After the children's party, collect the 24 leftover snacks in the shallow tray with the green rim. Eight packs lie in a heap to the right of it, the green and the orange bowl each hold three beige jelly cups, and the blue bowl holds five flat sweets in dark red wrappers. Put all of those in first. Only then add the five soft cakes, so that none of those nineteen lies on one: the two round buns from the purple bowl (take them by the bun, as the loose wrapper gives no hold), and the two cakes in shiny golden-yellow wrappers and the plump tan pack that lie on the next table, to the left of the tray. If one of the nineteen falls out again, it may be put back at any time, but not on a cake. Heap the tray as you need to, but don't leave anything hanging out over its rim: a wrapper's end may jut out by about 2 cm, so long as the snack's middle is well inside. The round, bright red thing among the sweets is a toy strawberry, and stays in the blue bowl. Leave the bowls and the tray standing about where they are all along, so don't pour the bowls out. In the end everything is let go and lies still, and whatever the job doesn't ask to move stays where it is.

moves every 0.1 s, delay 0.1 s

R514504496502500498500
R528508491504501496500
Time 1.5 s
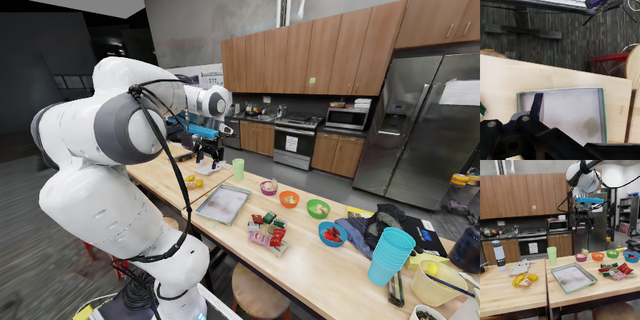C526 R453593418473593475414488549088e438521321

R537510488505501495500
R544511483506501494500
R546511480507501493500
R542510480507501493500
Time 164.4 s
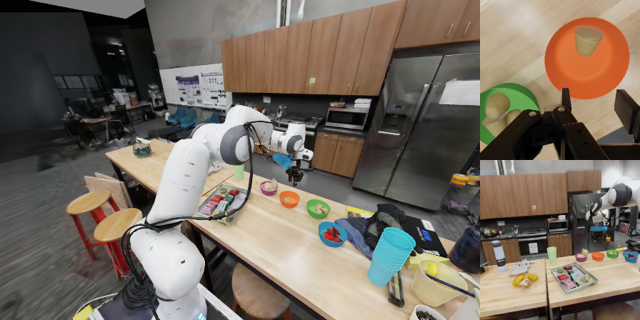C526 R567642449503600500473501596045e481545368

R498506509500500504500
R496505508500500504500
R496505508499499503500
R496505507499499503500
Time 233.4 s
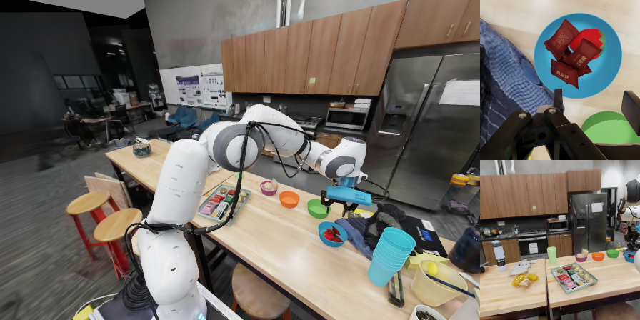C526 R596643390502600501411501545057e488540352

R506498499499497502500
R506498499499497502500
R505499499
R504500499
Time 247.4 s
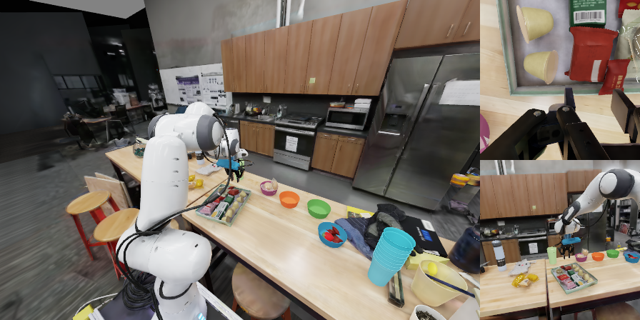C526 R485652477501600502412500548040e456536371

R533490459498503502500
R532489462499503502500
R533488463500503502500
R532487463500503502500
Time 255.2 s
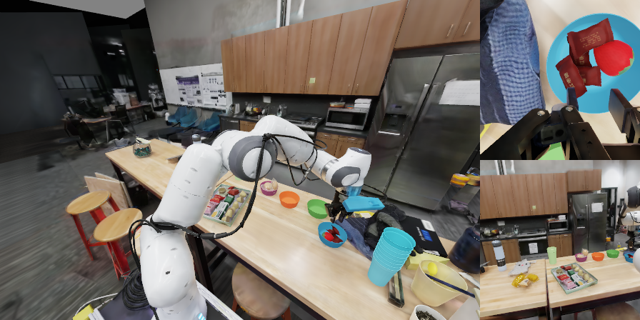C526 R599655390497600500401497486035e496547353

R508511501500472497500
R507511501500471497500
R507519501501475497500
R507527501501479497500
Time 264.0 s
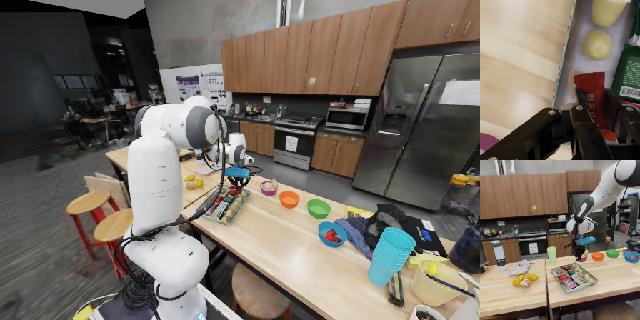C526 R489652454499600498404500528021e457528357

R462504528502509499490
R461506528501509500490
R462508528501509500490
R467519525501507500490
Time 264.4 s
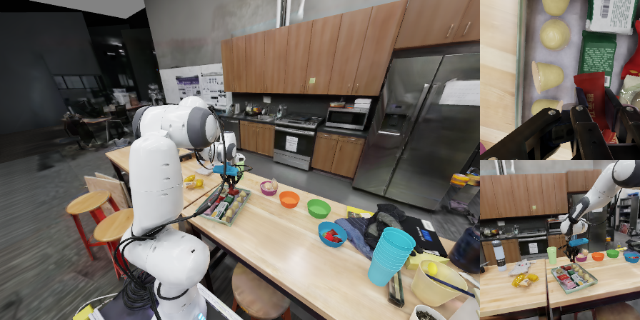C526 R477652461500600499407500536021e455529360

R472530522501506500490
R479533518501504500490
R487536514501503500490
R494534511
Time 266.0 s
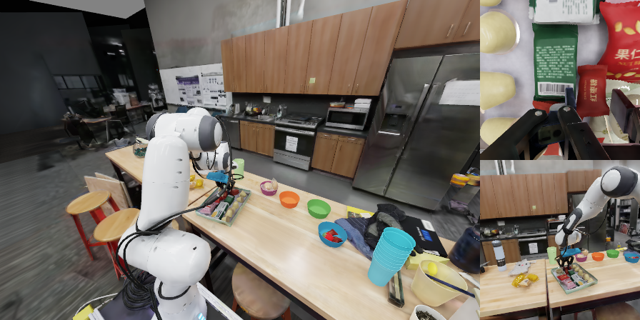C526 R467668469500600499409500543038e456536371

hold
hold
R500478500
R500457500
R512445490500503500500
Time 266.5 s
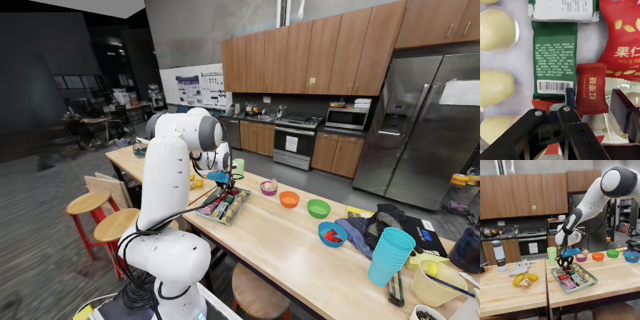C526 R468667470500600500409500543038e456536370

R523439478499505500500
R532452469499507501500
R535468463498508502500
R533482460498507502500
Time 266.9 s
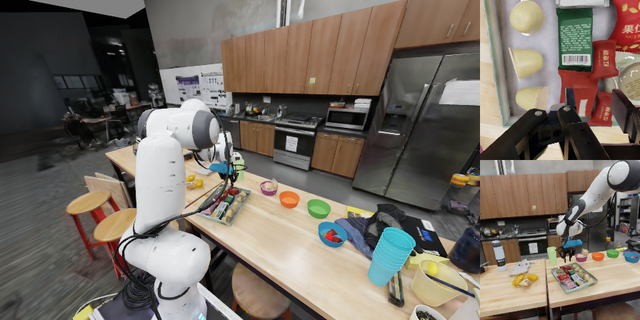C526 R476652468502600502412501547038e455531364

R532491460498507503500
R531493460498506503500
R530492462499506503500
R530491463499506503500
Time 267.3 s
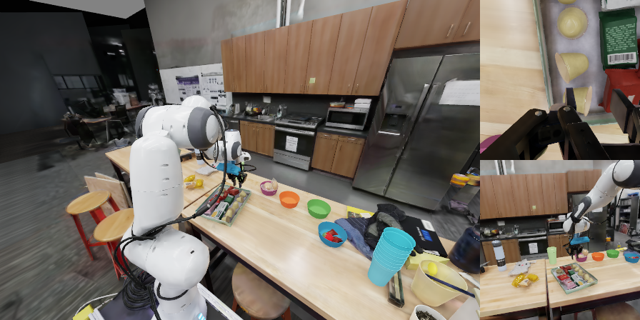C526 R489650460503600500417502555038e456529358

R530490463500506503500
R528490464500505504500
R529490464500505504500
R529490464500505503500
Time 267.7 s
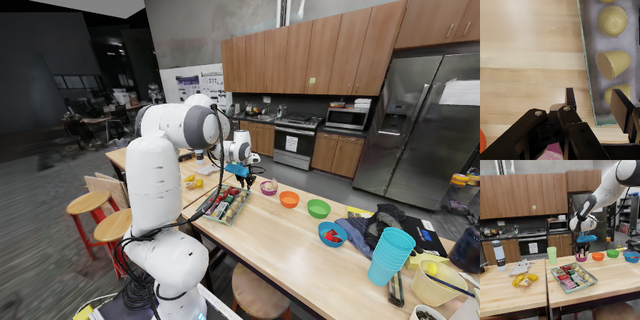C526 R501648452503600500421502562038e458528355

R528490465500505503500
R528491465500506503500
R528491466500506504500
R527491466500505504500
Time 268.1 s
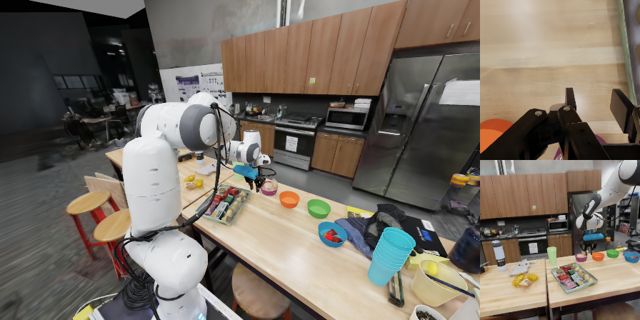C526 R515647443504600500427503568038e459527352

R527491466500505504505
R528490467500505504505
R526490468500505504500
R527490469500506504500
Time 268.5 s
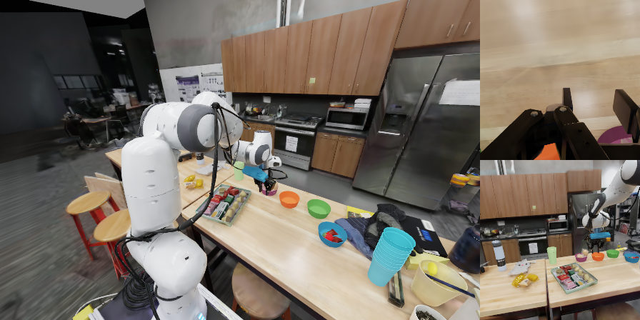C526 R527646435504600500432503574043e461527350

R528490470500506504500
R528489472501505504500
R529489473501505504500
R530490474501505504500
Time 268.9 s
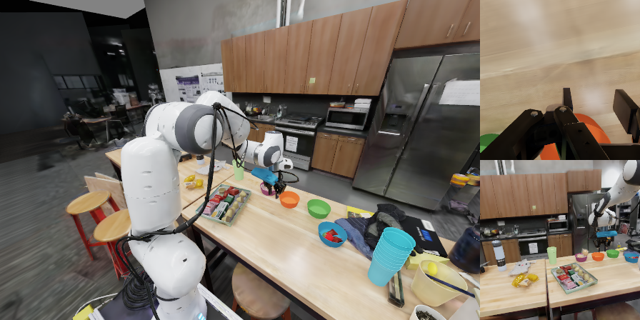C526 R537645427504600499438503578043e463526348

R529490476501505504500
R531492476501506505500
R532493477501506505500
R532495478500505505500
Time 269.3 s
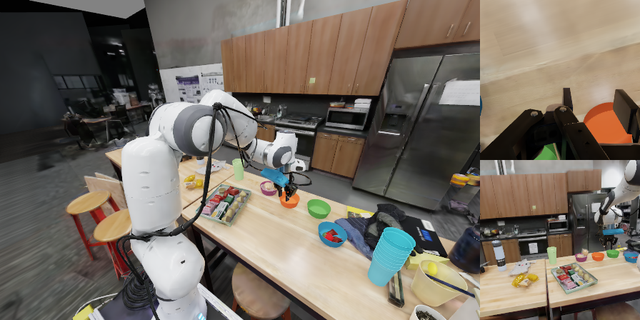C526 R550642418504600500445502583043e465527347

R534495479500505504500
R534496480501505504500
R534496481501505504500
R534496480501505504500
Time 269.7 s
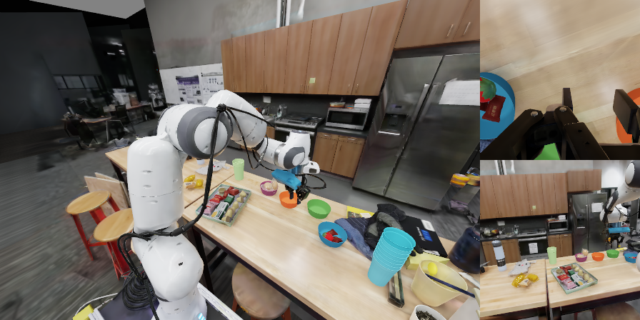C526 R561641410504600499451503587043e469528347

R535495479501506504500
R534495480501505505500
R535495480502505505505
R536495481502505504505
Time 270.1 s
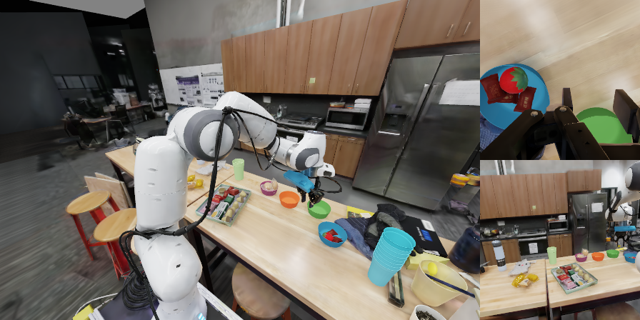C526 R572639403504600499458503591044e473530348

R536496482502505504500
R536497482501505504500
R535498483501505504500
R533499485502504504500
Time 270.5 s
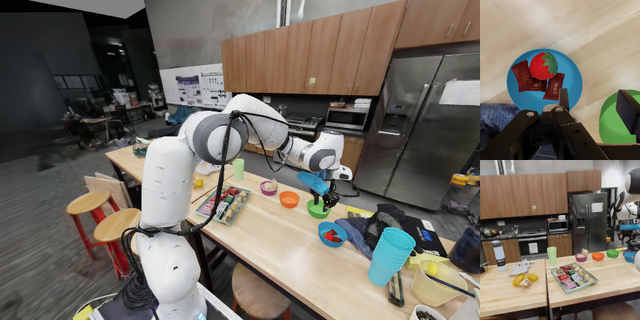C526 R585638394504600498466503594048e479533349

R524499490502503504500
R519503493502502504500
R515506496502501504500
R512508497502500504500
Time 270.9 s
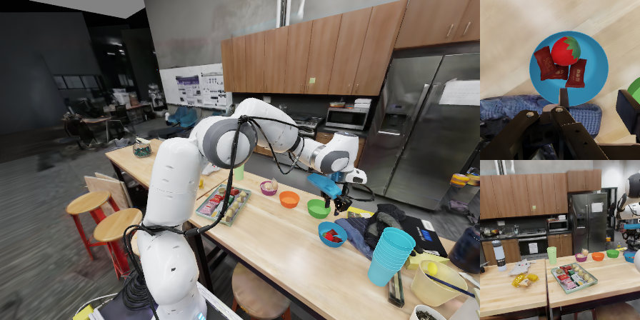C526 R593639390503600498471503596048e484536350

R510508498502500504500
R508506498502500504500
R506504499503499504500
R505503499503499503500
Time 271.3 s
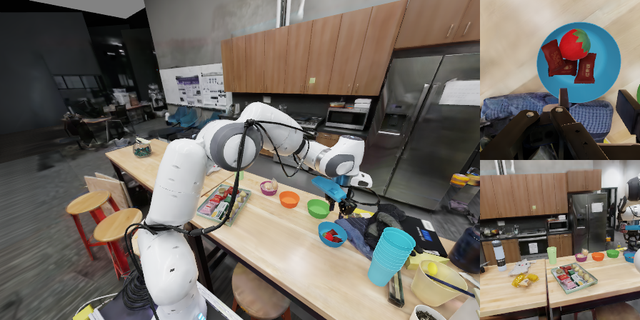C526 R596642388503600497473503596048e487538351

R504503499503499503500
R504503500503499503500
R503502501503499503500
R501500502503498503500
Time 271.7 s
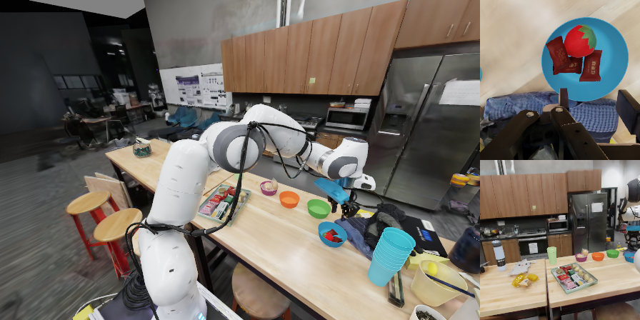C526 R598643386503600498474503597048e488540351

R500499503502498503500
R498498504502498503500
R497498504502498503500
R497498503502498503500
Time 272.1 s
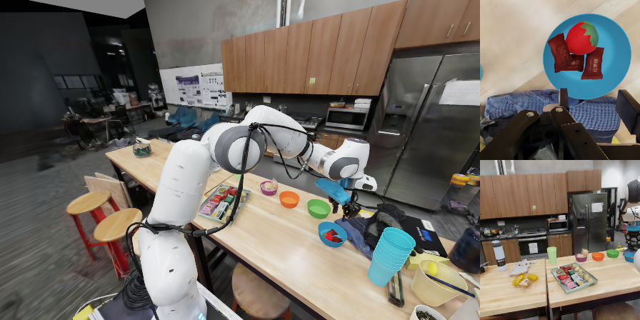C526 R599643386502600498474503596048e489540351

R497499502502498503500
R498499501
hold
hold
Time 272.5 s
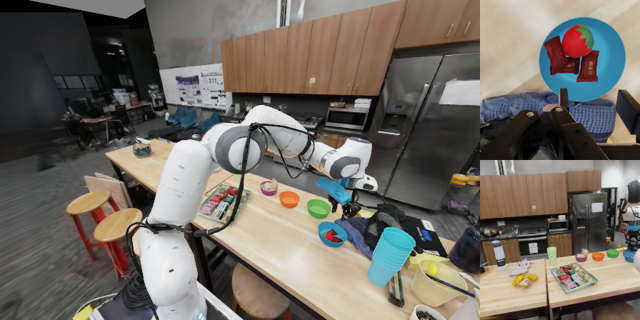C526 R598643387500600500472500596048e489540351

hold
hold
R501510505500501500494
R502520509500502500494
R502530513500502499487
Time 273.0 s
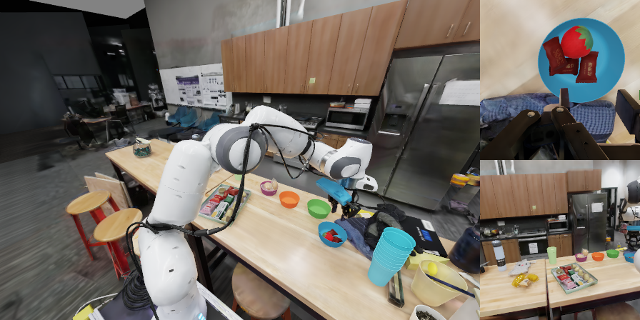C526 R598644387499600500472500596045e490541352

R504536516500503499492
R504538515500503498492
R505538513500504497500
R505537509500504497500
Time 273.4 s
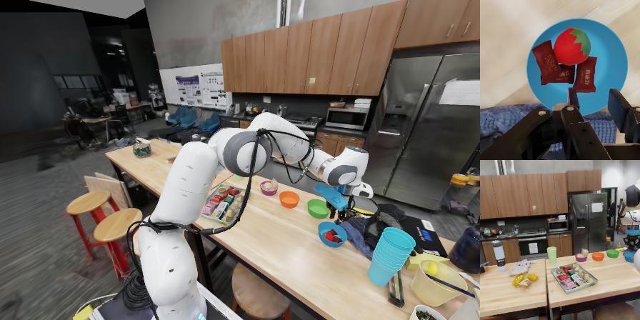C526 R598654390497600499473500596034e493545354

R504537507501503497500
R503533506501503497500
R502530506501503497500
R501529504501502498500
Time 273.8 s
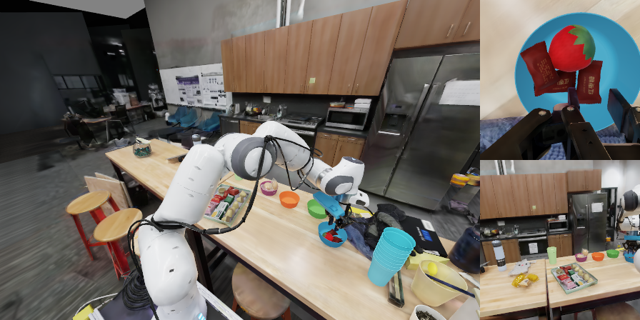C526 R599665390498600499474500597033e496550357

R501529503501502498500
R501528502501502498500
R502527502501502498500
R502519502501501497500
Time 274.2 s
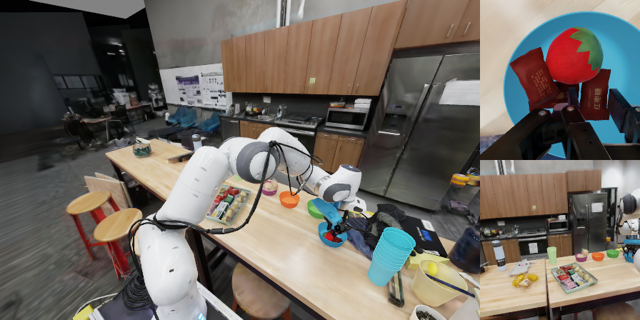C526 R598673390498600499475501597033e499553359

R502511502502501498500
R501510500
R501508500
R501507501
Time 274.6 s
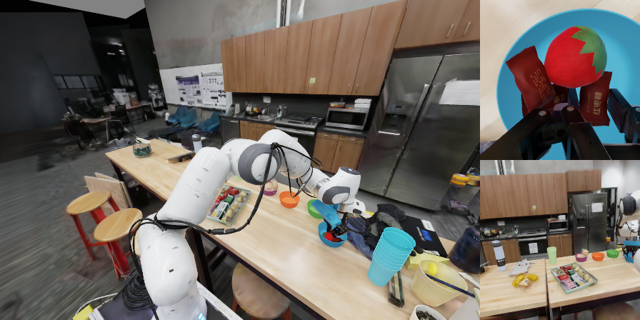C526 R599676390498600499475500597033e499554359

R501505502
R500504502501500498467
R499503501500500498467
R498502500500500499469
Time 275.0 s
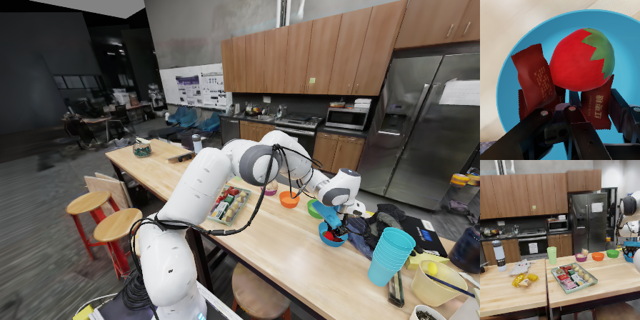C526 R600676392500600501475499597024e500555359

R496503497499501500475
R496503497499501500475
R496502497499501500475
R496502497
R496502497
R496502497
R496502497
R497499496
R499495495
R500491494
R501487493
R501482493
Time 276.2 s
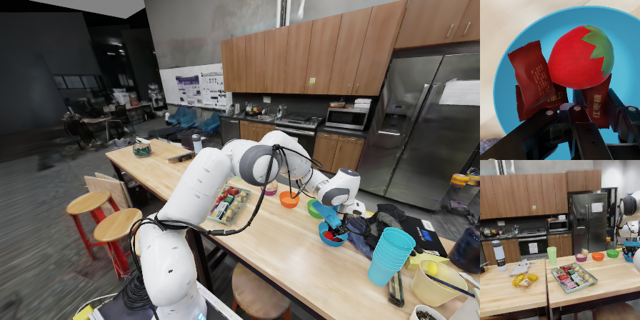C526 R600676391500600501475499597024e500555358

R501477493
R500472495
R499469496
R497467496
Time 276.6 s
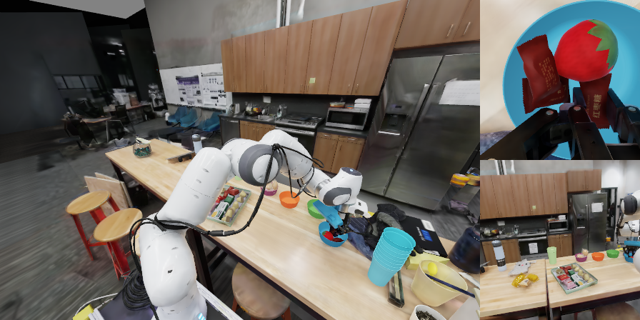C526 R601674391501600502476499597024e500554358

R496467495
R495460494497499502490
R495454493497500502490
R495449493497500502490
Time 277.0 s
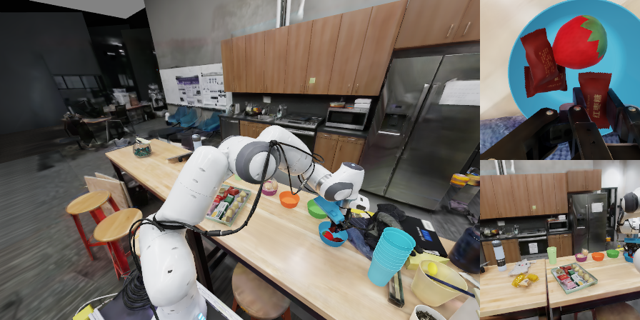C526 R602668391502600502476498597024e498551356

R496446493497500502490
R495458494497500502490
R495470494497501501490
R495482494497501501490
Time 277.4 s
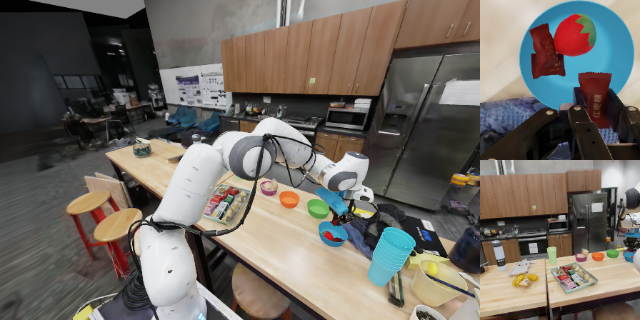C526 R602656391501600503475497597024e495547354

R495488493496501502490
R495490493496501502490
R495490493496501502490
R497489495497501501490
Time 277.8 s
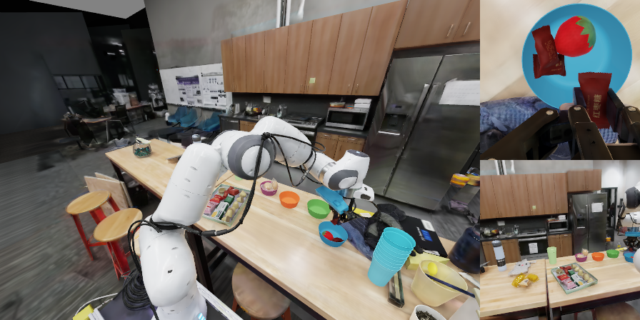C526 R601655390500600502475498597024e494546354

R498490498
R499494500
R499498501
hold
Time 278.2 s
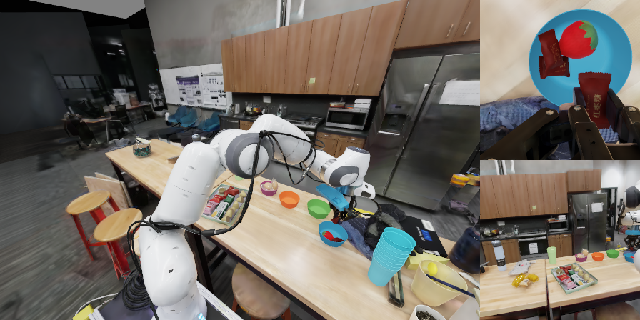C526 R600652390500600500476500597024e494545354

R500502500
R501502500
R501502500
R501502500
R501502500
R501502500
R501502500
R501502500
R487502506500497500490
R474501513500495500490
R463501518500493499490
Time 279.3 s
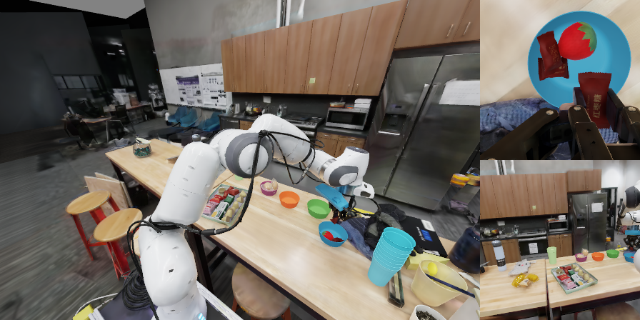C526 R599654391499600499475500597024e492545355

R455498521501492499490
R450495521502491498490
R450493519502492498490
R449493518502492498490
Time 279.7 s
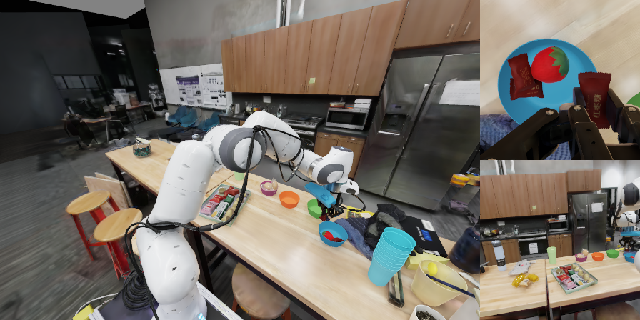C526 R587655398498600498467501594024e487541356

R448493518502492498490
R449494517502492498490
R449494517502492498490
R449495518503492498490
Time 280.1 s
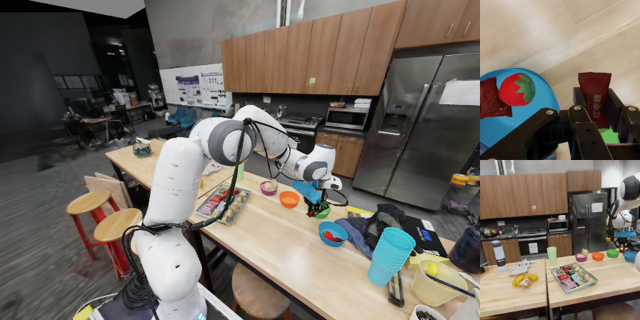C526 R576654404498600498460501592024e481537355

R451495517503493498490
R451495517503492498490
R451494517502492498490
R452494517502492498490
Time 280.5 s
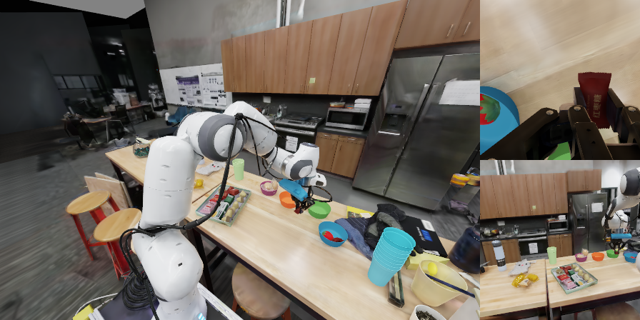C526 R563654410498600498452501588024e475533353

R451494518502493498490
R451494518503493498490
R453494518503493498490
R453494517503492498490
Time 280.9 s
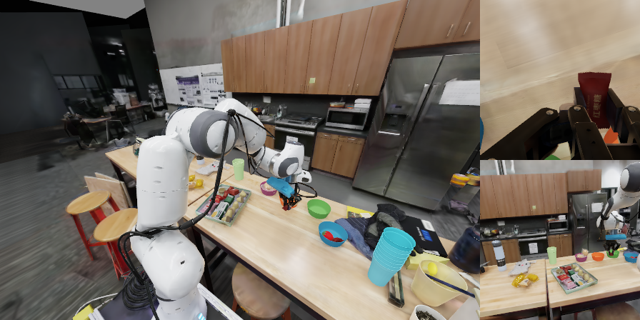C526 R548654417498600498445500583024e470530352

R453494517502492498490
R454495517502492498490
R454495517502492497490
R453495518503492497490
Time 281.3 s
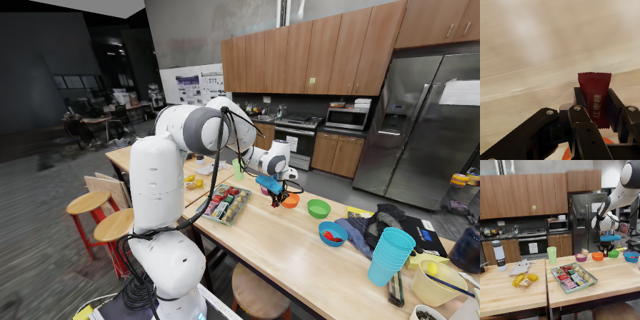C526 R536654423498600498439501579024e466528351

R455495517503493498490
R454495517503493498490
R455494517503493498490
R456495517503493498490
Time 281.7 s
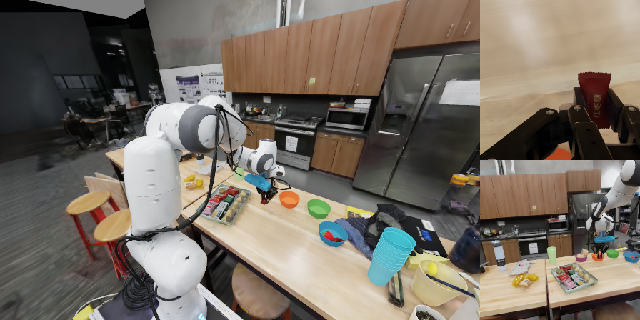C526 R523654429498600498432500574024e462527350

R455495517503492498490
R455495517503492498490
R456495517502492498490
R456495518502492498490
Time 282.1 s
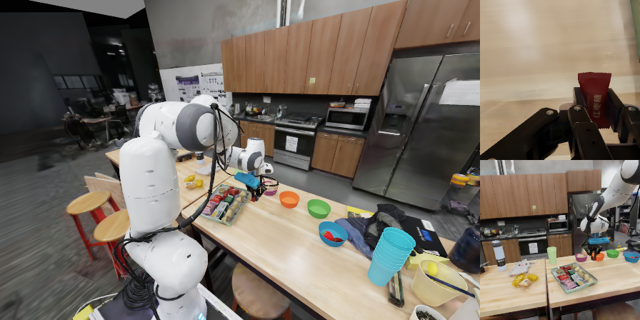C526 R510654435498600498427500568024e458526350

R456495518503492498490
R457495517503493498490
R457495517503493498490
R456495517503493498490
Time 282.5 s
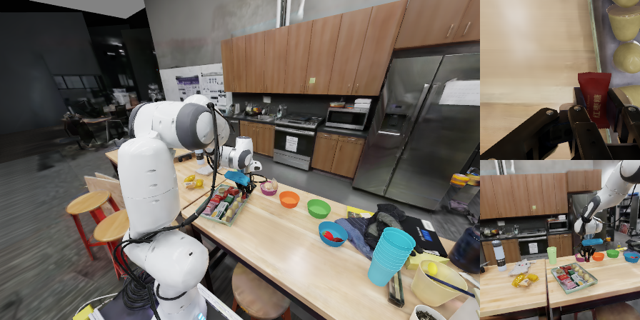C526 R495654442499600498421500561024e455526351

R457496518503493499490
R457496518503492499490
R457496519502492499490
R459496520502492499490
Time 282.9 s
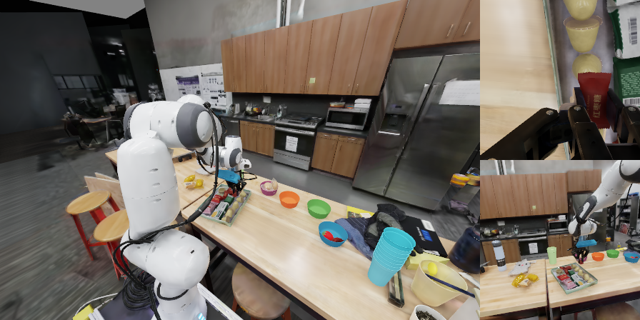C526 R482654448499600498416500554024e453526352

R459499522502493499490
R459502524502493499490
R460505525502493499490
R467519523502494499490
